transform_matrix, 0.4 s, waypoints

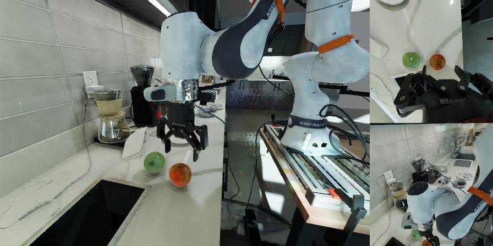R 457 350 97, 0 -1 -100, -96 27 -1, 88. Camera 358 720 340, 22 -91 -35, -97 -23 0
matrix: -0.266 -0.964 0.004 0.457 -0.964 0.266 -0.007 0.350 0.005 -0.005 -1.000 0.097; gripper: 0.088

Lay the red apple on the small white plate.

matrix: -0.264 -0.965 0.000 0.460 -0.965 0.264 -0.003 0.352 0.003 -0.001 -1.000 0.032
